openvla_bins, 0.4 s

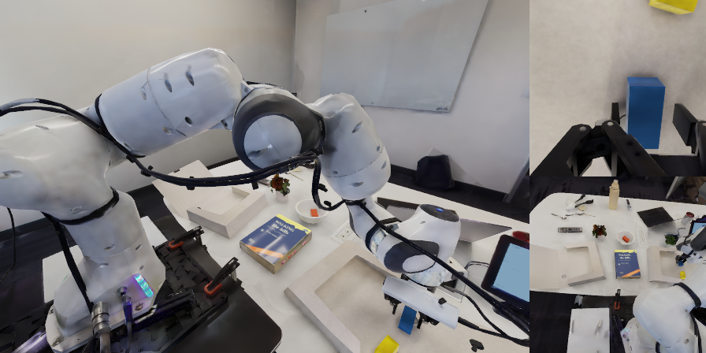R 393 389 589, 6 92 38, -73 -22 64, 55. Camera 644, -2 -90 -44

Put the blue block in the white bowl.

128 128 128 127 128 127 0
